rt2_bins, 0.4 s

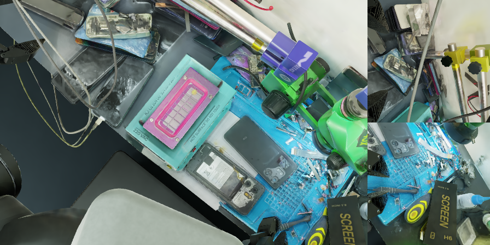R 249 -177 52, 56 -10 -82, -50 -84 -24, 23. L 268 450 186, 76 -30 -58, -37 -93 0, 92. Camera 172 15 1073, 12 10 -99, 62 -79 0

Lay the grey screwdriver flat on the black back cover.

0 127 125 127 121 126 128 192 128 128 128 128 128 128 0
